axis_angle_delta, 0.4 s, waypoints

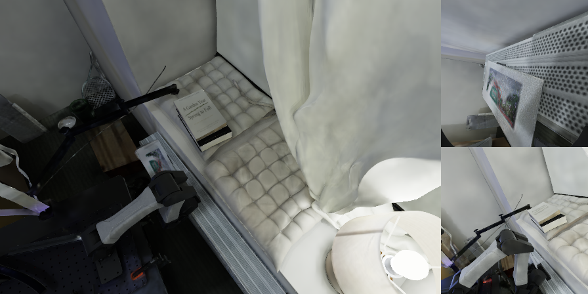R 246 178 -178, 19 90 -40, 20 -43 -88, 56. Camera 297 -271 891, 24 43 -87, 88 -48 0

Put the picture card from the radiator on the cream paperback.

position: -1.5 1.2 -1.4; rotation: -0.09 1.00 0.04 3.8; gripper: 5.6
